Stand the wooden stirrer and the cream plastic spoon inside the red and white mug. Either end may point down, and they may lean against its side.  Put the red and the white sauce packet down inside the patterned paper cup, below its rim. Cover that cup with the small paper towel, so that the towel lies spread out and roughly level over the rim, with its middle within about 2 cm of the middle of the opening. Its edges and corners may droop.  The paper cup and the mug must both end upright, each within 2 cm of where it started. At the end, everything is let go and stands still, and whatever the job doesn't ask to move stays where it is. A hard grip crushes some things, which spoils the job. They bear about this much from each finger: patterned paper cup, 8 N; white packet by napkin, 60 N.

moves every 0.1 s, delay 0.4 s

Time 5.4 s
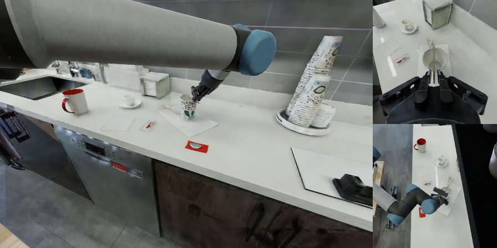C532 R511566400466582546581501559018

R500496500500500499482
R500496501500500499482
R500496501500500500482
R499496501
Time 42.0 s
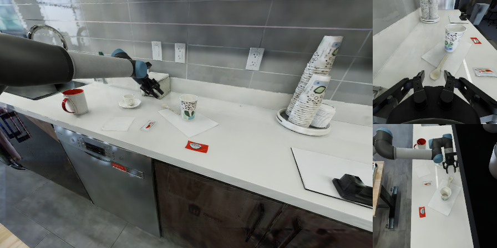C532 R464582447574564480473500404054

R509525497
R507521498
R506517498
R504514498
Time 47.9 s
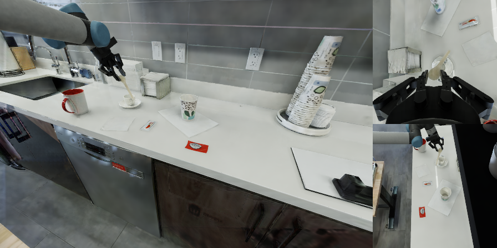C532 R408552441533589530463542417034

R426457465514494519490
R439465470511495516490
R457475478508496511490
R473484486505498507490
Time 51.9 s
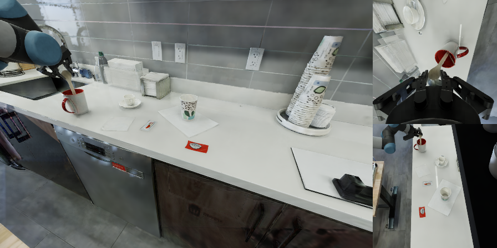C532 R364549419484575564451550429034

R502524501
R502520501
R502515501
R502512500
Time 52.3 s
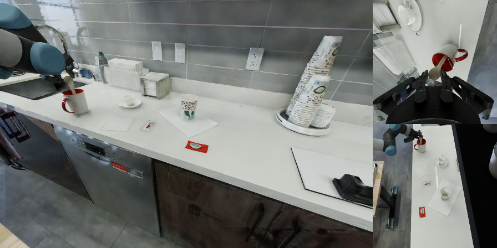C532 R365555419484575564451550429034

R502508500500500501514
R502505500500500501514
R502498500500500501514
R503492500499500500514
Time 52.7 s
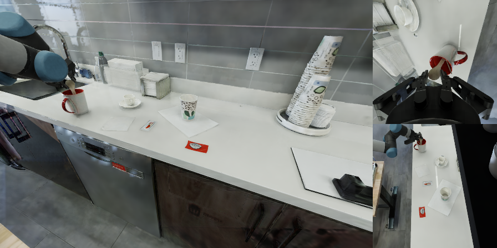C532 R365559419484575564451550429034

R503486500499500500512
R508483499500500500513
R512482497500500500513
R516483495500500500513
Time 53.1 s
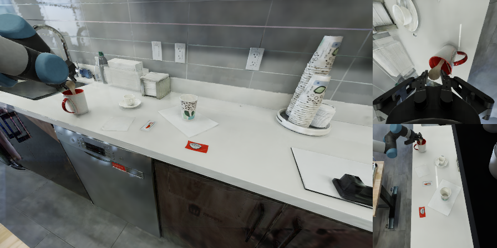C532 R365559418484575564451550429048

R519484494500500500513
R520484493
R521484493
R521484493
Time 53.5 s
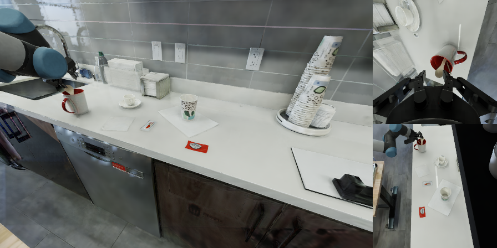C532 R366555418484576563451549428058

R521484493
R518487495
R514490496
R511492497
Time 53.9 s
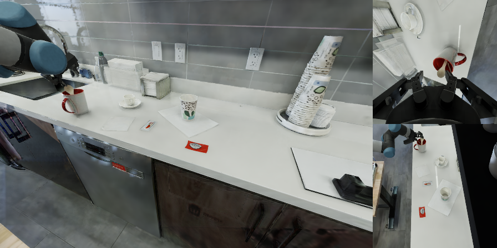C532 R370552416483576563451549428061

R508494499
R506496500
R504497500
R503497501
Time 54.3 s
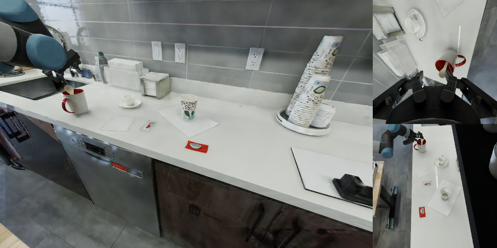C532 R374550414483576563451549428061

R503498501
R503498501
R502498501
R502499500
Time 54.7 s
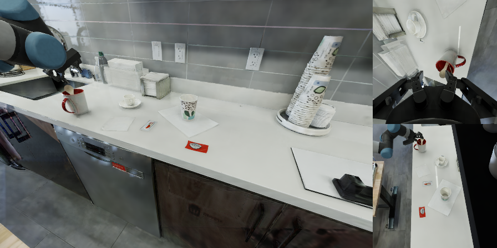C532 R375549414483576563451549428061

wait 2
R505502500500501499500
R519509502499502494500
R543519503498503488500
R571532503495505480500
R601544501492507473500
R628554494487508466500
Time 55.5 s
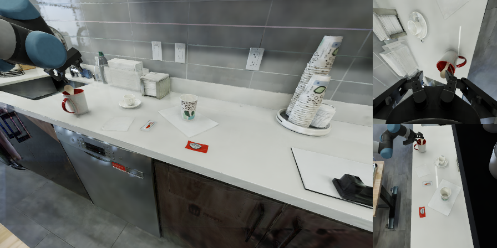C532 R376548414484576564451550429061

R606544493489507473500
R621548484485507469500
R634550472480507466500
R609541475483506473500
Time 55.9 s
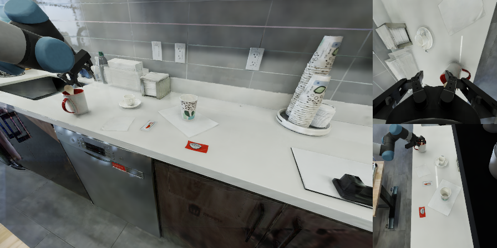C532 R394555415501579561457555429061

R625544462478507470500
R592532469483505478500
R608535455477506475500
R619536440471507472500
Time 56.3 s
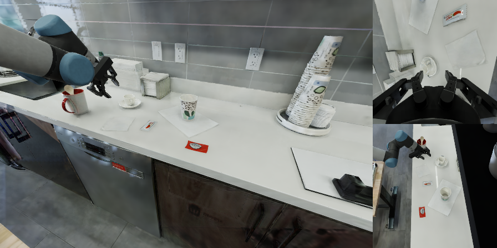C532 R424566411526583550467556424061

R597530448475506478500
R605530435470507477500
R605528426467507478500
R582522439473506483500
